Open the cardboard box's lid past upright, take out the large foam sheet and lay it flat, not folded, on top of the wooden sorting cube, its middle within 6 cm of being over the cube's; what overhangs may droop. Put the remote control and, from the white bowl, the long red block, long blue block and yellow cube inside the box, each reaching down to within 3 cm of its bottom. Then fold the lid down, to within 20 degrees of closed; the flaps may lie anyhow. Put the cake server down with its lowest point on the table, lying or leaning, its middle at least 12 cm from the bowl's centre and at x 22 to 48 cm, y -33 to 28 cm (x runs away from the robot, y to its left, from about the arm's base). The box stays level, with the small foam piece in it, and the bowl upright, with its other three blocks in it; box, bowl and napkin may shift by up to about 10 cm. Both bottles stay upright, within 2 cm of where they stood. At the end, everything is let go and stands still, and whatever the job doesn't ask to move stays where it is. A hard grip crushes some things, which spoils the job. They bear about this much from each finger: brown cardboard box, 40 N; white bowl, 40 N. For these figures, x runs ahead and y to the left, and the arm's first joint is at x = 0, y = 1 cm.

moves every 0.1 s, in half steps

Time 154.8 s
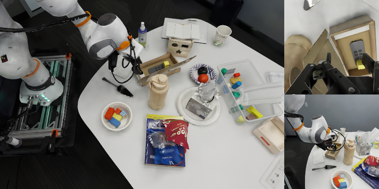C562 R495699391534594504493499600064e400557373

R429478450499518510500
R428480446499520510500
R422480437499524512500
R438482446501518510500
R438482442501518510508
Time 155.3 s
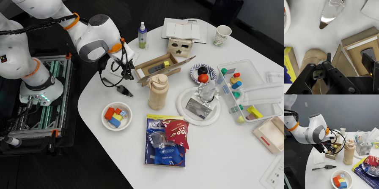C562 R485696381529596499504500600064e389554367

R436484436499520510508
R429486426499522512506
R444486441499518510500
R444486437501518510500
R444488433501520510500
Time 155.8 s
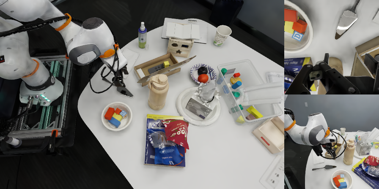C562 R476695369523597495516501599072e380553363

R437490424499522510500
R448492439501516508500
R448492439501516508508
R446492435501518510508
R441492424499520512506
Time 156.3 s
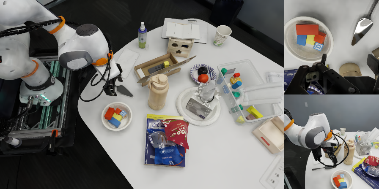C562 R467694357517598492528503596080e372553360

R452492439499514510500
R450496437501514510500
R450500437501516510500
R448504431501516510500
R454504441501512508500
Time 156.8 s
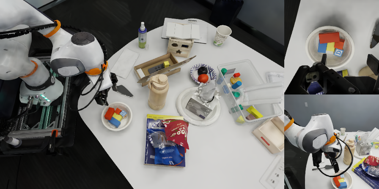C562 R460694344510599489540506591080e367553359

R465516458500506506500
R474526474500502506500
R483534485
R489536489
R495536488
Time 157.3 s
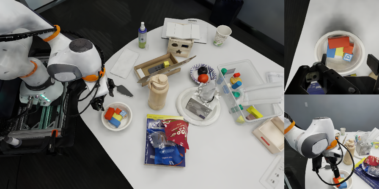C562 R456698340508599488542507590080e369553359

R497534488
R497532488502500502500
R497528488
R499528486
R501522488
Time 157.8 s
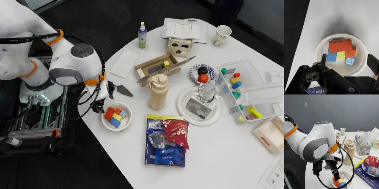C562 R456702339507599489543507590080e374553359

R501516490
R503510490
R503506490
R505504490
R505504490
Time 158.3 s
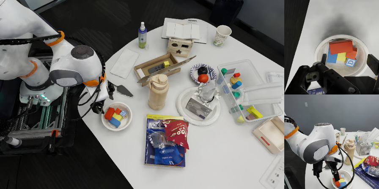C562 R455703339507599489543507590080e376553359

R503504492
R504504494
R502502496
hold
hold
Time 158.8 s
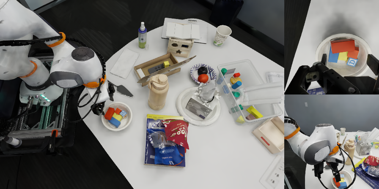C562 R456704337507599489542507590080e377553359

hold
hold
hold
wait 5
R502516500498498500500
R506532498496494502500
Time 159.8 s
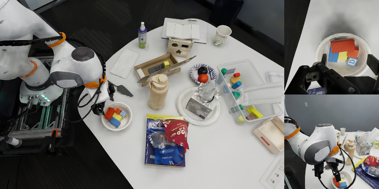C562 R456704337507599489542507590080e379553359

R506550496496494502500
R503560492496496502500
R505562490
R505550490
R505542492
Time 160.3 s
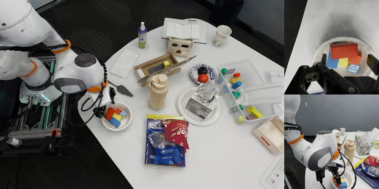C562 R456712337507599489540507592080e390555359

R508536494
R506530494
R506524496
R504524496
R504524496
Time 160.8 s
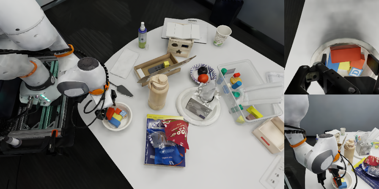C562 R457716336507599488539508592080e398557359

R504524496
R502522494
R502518496
R500512498
R500508500
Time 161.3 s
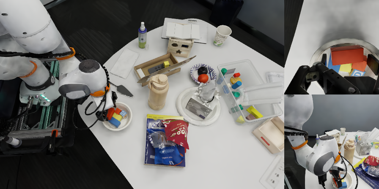C562 R457719335507599488539508592080e402558359

R500506500
R500506502
R500506502
R500504500
hold
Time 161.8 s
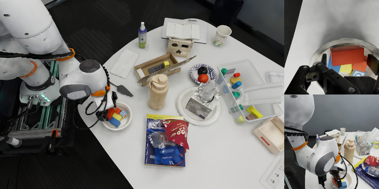C562 R457719336507599488540508591080e402559359

hold
hold
hold
hold
R498500502500498500474
R498498502500498500474
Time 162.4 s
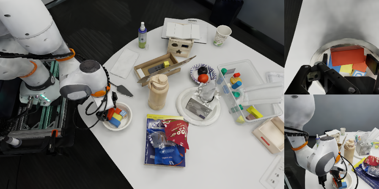C562 R457719335507599488540509591072e403559359

R498500502500500502460
R498500500500500500467
R498498500500500500476
R498498500500500500476
R498474504500500500476
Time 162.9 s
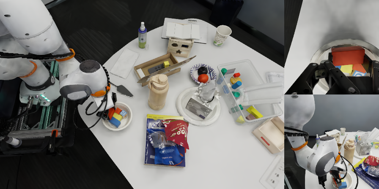C562 R457719335507599488540509591058e401558359

R496450506
R497410510
R495376514
R505384542502490502490
R512404569504482504490
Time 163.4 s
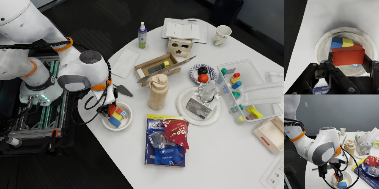C562 R461706336506599486540510591058e387554360

R518434593506478506490
R511462577506482506490
R515478577505480508490
R523482575505478508490
R533482582505476510490
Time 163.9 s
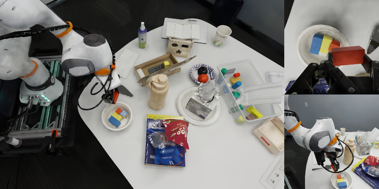C562 R465700350506599489529508595058e380553362

R530484566503480508490
R534484568503480510490
R537488572503478510490
R543488581503476512490
R536492566501480510490
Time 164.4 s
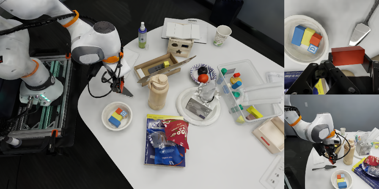C562 R472697364505599491518508598058e382553364

R540494568501480510490
R545494569503478512490
R551494579503476512490
R542496563503480510490
R548498565503480510490
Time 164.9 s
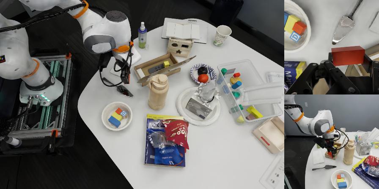C562 R479696375503600492506507600058e389554368

R550498567503478512490
R559498574503476512490
R550498563503480512490
R554500565503478512490
R558502566503476512490
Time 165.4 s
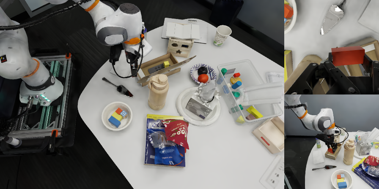C562 R489695386501600493494507600058e397556373

R569502572503474512490
R556502561503480510490
R560504562503480512490
R564506562503478512490
R575504569503476512490
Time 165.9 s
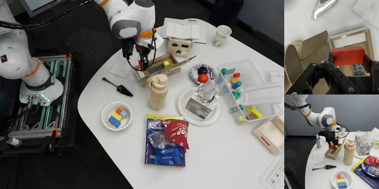C562 R500695395498600494482506598058e407560378

R560504558505480510490
R564506560505480510490
R566506562505478512490
R576504567505476512490
R562502558505480512490
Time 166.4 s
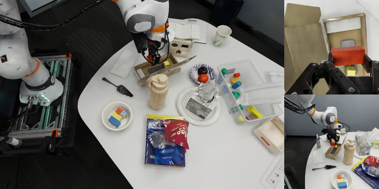C562 R512696404496600494471505596058e416567382

R566510560505478510490
R568516560505478512490
R570516562505478512490
R562516556505480510490
R545526543505486508490
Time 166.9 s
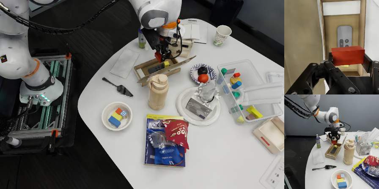C562 R523699412494600493461504592058e426575386

R528532532505490508490
R516534525505492508490
R509530521506494508490
R507522522506494506490
R507516522506494506490
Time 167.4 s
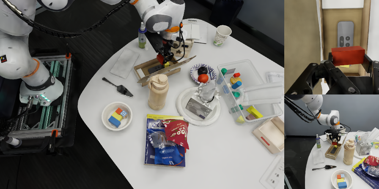C562 R525706413492599493459503591058e431580388

R507514522506494504490
R507512522506494504490
R507514522506496504490
R507510522506496502490
R505506522506496502490
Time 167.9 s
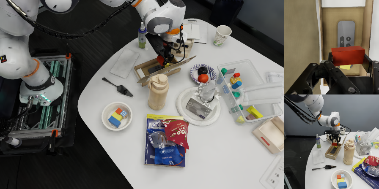C562 R525709413491599493458503591058e433582389

R505500522506496502490
R505496522506496502490
R507496520506496500490
R505496520506496502490
R505496516506496502490
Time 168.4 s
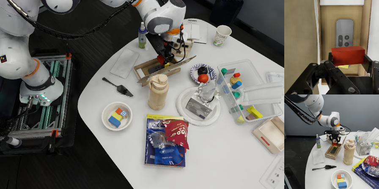C562 R526709415491599494457501590058e433582389

R503498512
R500500504
hold
R496500498
R496498498
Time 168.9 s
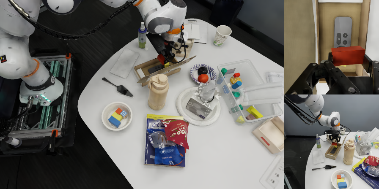C562 R527709416491599496456500590058e433583389

R496498498
R496498500
hold
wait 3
R498524496500502496490
R498544494501502492490
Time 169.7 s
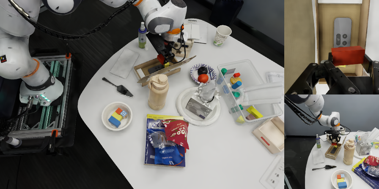C562 R526710416490599496456499590058e434583389

R498550494501502492490
R498556494501502492490
R498552496502502494490
R500546498
R500540500
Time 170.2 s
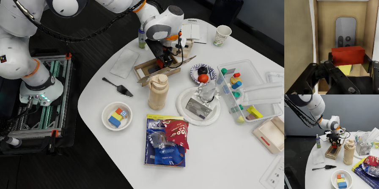C562 R526718415491600496457500590058e436586389

R502534500
R502524502
R502520502
R504520502
R504522502
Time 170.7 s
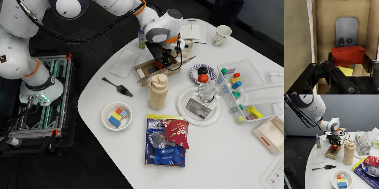C562 R525722415491600496457500590058e437588390

R504524502
R504520502
R504514502
R506508502
R506506502
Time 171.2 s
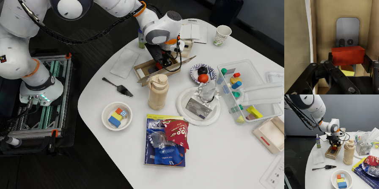C562 R525724415491600496457500590058e438589390

R506504502502500494514
R506504504502500494510
R502506502500500496510
R498504500
R496504498
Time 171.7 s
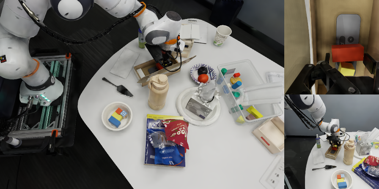C562 R526725415493600497457500590068e438589390

R496502498
hold
hold
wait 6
R500496498
R500496496
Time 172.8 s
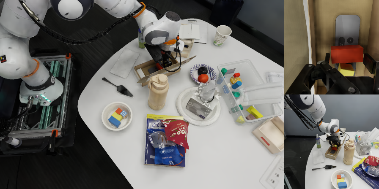C562 R526725416494600497457500590068e438589390

R500496496
R500496496
R500498498
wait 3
R500462498
R500424500
R475392490500496502500
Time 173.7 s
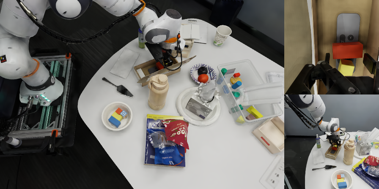C562 R527720415495600496457501590068e436587390

R449374479500492502500
R420402465500488504500
R401434456500484504500
R391466449502482506500
R413486457502484504500
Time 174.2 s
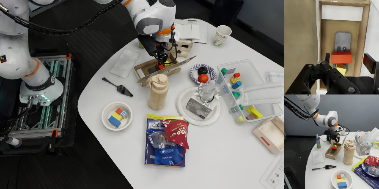C562 R517706411494600495453501588068e425574386

R419490459504484502500
R421488461504482500500
R415486457504480500500
R432484466504482500500
R432482464504482498508
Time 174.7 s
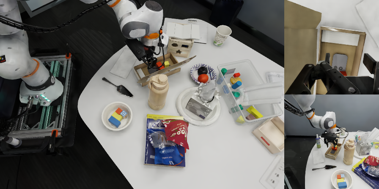C562 R500704403492600495446500584069e415566381

R429480460504482498508
R423482455504480498506
R437484462504482498500
R439482456504482498500
R441482450504480498500
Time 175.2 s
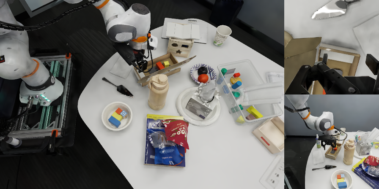C562 R487702395491599495439499579076e406560377

R436482440504478498500
R451484449504482498500
R454484441504482496500
R458486435504480496500
R457488423504478496500
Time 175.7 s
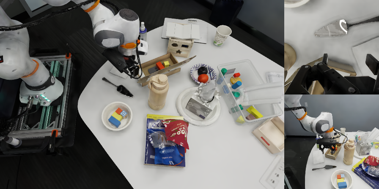C562 R476701385491599495432497573076e396556372

R468488434504482498500
R473488430504482498500
R481488423504482496500
R480490413504480496500
R487492427502482496500
